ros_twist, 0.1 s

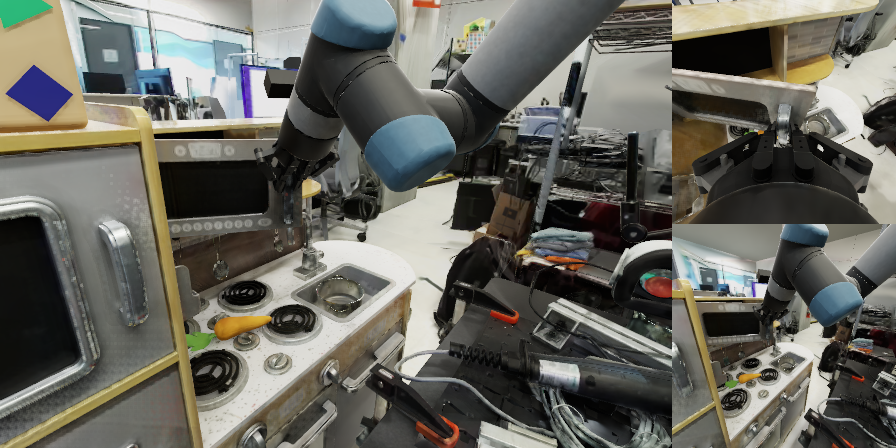R 615 45 341, 66 -25 -71, -36 -93 0, 18. Camera 198 403 473, 61 -71 -35, -75 -66 3

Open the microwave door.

twist: {linear: {x: -0.044, y: 0.033, z: 0.000}, angular: {x: 0.02, y: 0.00, z: -0.16}}
gripper: {position: 0.000}
